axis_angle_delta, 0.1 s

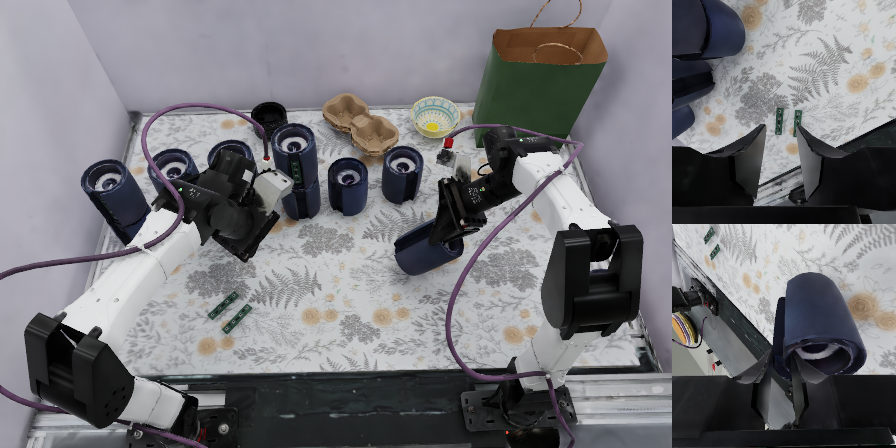R 289 -185 155, 6 70 -71, 33 -69 -65, 18. L 286 170 176, 40 -20 -90, -66 -74 -12, 34. Camera -178 11 952, 54 -1 -84, -6 -100 -3

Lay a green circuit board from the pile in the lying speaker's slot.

right position: -0.1 4.5 3.6; rotation: 0.93 -0.36 -0.01 12.3; gripper: 0.0
left position: -0.7 1.5 -2.8; rotation: 0.38 0.31 -0.87 3.0; gripper: 3.5
